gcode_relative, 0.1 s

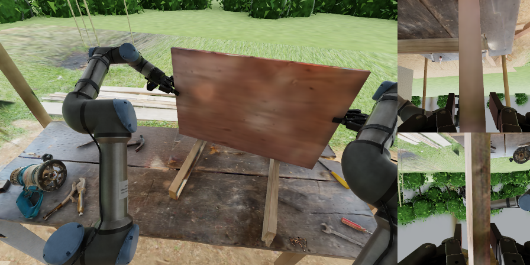R 598 -554 403, 19 98 -11, -98 19 -1, 33. L 729 150 369, -14 -87 -47, 99 -16 0, 42. Camera -113 -142 844, 74 16 -65, 22 -98 0

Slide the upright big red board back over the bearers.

T1 G91 G1 X-0.1 Y0.0 Z0.9 A0.0 B-0.1 C0.2 S33.1
T2 G91 G1 X0.2 Y0.0 Z-1.2 A-0.1 B0.0 C-0.2 S40.8
